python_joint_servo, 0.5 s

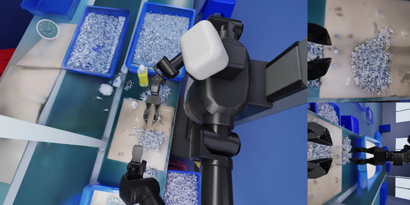R joints -7 -32 48 -121 -11 21 38, 248 144 143, 1 95 -32, 100 -1 0, 28. L joints -12 101 -46 -128 22 22 -40, 265 359 79, 1 -26 -97, -100 -3 0, 28. Camera 192 299 1047, 6 -30 -95, -98 -19 0
right.servo_j([-0.121, -0.556, 0.844, -2.112, -0.198, 0.363, 0.667])
right.gripper.move(0.028)
left.servo_j([-0.206, 1.765, -0.803, -2.228, 0.390, 0.380, -0.702])
left.gripper.move(0.028)

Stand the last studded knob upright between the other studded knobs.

right.gripper.move(0.027)
left.servo_j([-0.222, 1.816, -0.806, -2.234, 0.419, 0.347, -0.707])
